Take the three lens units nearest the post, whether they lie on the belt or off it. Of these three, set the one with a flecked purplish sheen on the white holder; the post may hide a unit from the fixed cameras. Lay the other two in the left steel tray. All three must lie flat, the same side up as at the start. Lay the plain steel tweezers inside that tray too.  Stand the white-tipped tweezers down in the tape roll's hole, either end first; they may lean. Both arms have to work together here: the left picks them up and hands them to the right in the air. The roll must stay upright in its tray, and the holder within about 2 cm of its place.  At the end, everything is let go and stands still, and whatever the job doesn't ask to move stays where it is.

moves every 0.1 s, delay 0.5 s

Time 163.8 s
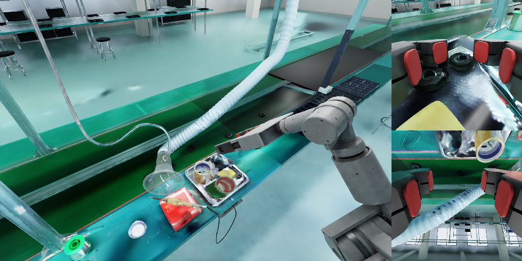C540 R535642399461574555419501441106e602609296 L324692269510530595599506488022e353612195 E500539

hold
hold
hold
L500500499500500500540
L500499498500500500540
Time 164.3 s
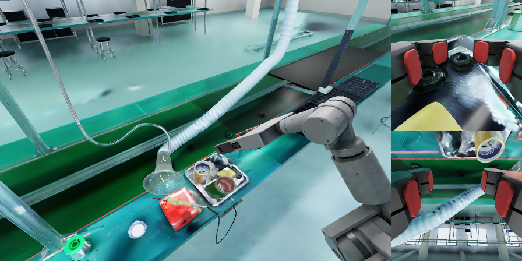C540 R535642399461574555419501441106e602609296 L324692269510530595599506488022e353613196 E500539

L499499498500500500540
L499499497500500500524
L500499498500500500513
L500499498
L500497499
L500496499
L500492500500500500509
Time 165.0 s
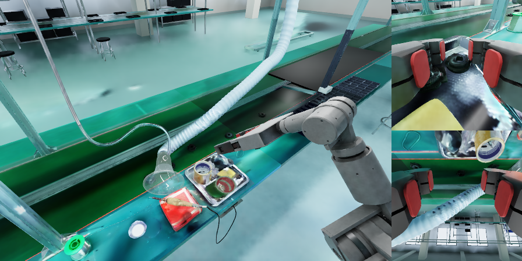C540 R535642399461574555419501441106e602609296 L325691269510529595599505488073e353613196 E500539

L500488500499500500511
L501483500499500500508
L502481499498499501508e498443452
L510484500500500500500e503464470
L517490502503499498500
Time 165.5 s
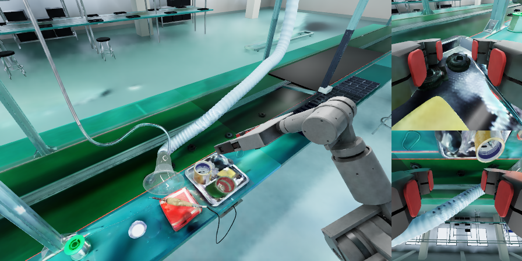C540 R535642399461574555419501441106e602609296 L324690268510530595599506488079e353611194 E500539

L534493510506498497506
L549494516508497497500
L557497519508496497500
L559500520506495498500
L560502521504495498508
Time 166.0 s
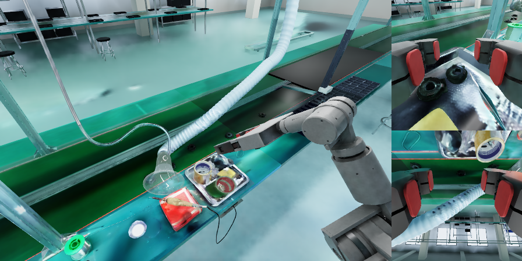C540 R535642399461574555419501441106e602609296 L326682269510528596599505489088e354596180 E500539

L560504521503494499500
L561506521502494499500
L560506521500494499500
L559507522499494500507
L559508522498494501505
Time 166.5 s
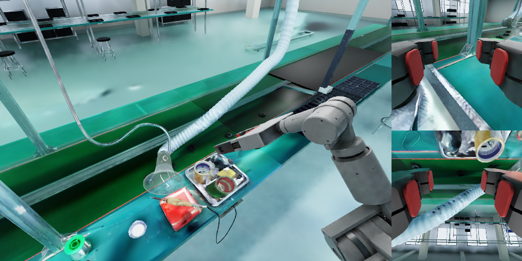C540 R535642399461574555419501441106e602609296 L354679279504515599600502496091e371598171 E500539

L553509520497494502500
L546509517497494502500
L531509512498496501505
L519508507498497501506e506505504
L508504503e496503500
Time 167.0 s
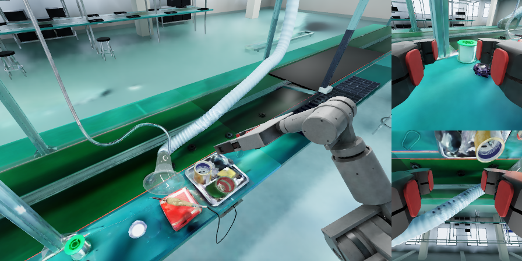C540 R535642399461574555419501441106e602609296 L386683291493514599600501506090e397600167 E500539

L502502500
L499501500500500500506
hold
hold
hold
